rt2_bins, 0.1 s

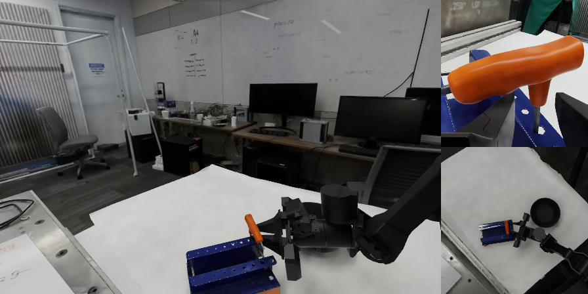R 509 185 115, 82 55 -16, 57 -81 15, 25. Camera 250 522 475, 71 -63 -32, -67 -74 -3

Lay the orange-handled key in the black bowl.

0 129 129 128 128 128 128 179
